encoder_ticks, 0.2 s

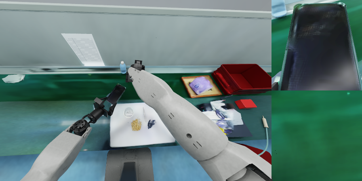R joints -25 -13 40 71 -70 -38 -52, 679 -70 159, 50 -4 -87, -13 -99 -3, 90. L joints -6 17 -20 -78 10 -5 16, 540 110 94, 79 -52 -34, -55 -84 1, 81. Torso joints -79. Base. Camera 344 -36 609, 47 -5 -88, -4 -100 4
1758,1895,2507,2857,1248,1619,1461,90,1977,2244,1822,1166,2162,1996,2228,81,-79,0,0,2048

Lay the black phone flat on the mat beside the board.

1783,1852,2496,2899,1285,1628,1499,90,1963,2291,1823,1160,2175,1986,2286,65,-79,0,0,2048
